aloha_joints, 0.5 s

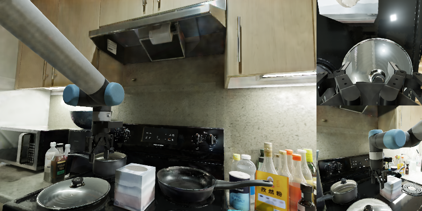R joints -197 -89 117 -118 -90 86, 475 -2 145, 0 0 -100, -98 21 0, 69. Camera -123 -373 320, 98 21 8, 20 -98 3
[-3.432, -1.552, 2.038, -2.060, -1.573, 1.495, 0.81]

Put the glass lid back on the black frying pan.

[-3.235, -1.518, 2.062, -2.114, -1.574, 1.692, 0.81]
